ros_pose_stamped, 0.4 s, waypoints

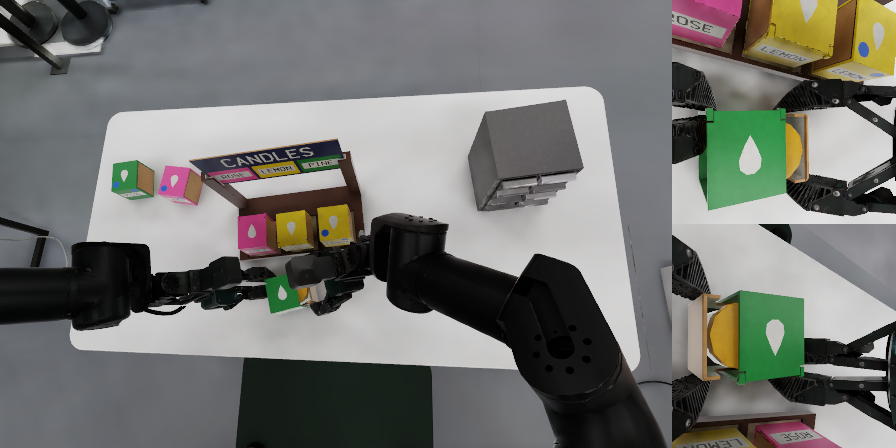R 371 -12 18, -17 61 -78, 96 27 0, 62. L 383 66 17, 15 -53 -83, -97 -26 -1, 3. Camera 305 -201 861, 24 16 -96, 4 -99 -15
right_pose: {position: {x: 0.3707, y: -0.0116, z: 0.0184}, orientation: {x: -0.569, y: -0.751, z: -0.202, w: 0.267}}
right_gripper: {position: 0.0621}
left_pose: {position: {x: 0.3826, y: 0.0658, z: 0.0171}, orientation: {x: 0.759, y: -0.584, z: 0.231, w: 0.173}}
left_gripper: {position: 0.0030}

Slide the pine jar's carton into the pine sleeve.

right_pose: {position: {x: 0.3694, y: -0.0109, z: 0.0182}, orientation: {x: -0.569, y: -0.751, z: -0.202, w: 0.269}}
right_gripper: {position: 0.0751}
left_pose: {position: {x: 0.3816, y: 0.0660, z: 0.0168}, orientation: {x: 0.759, y: -0.584, z: 0.230, w: 0.173}}
left_gripper: {position: 0.0159}
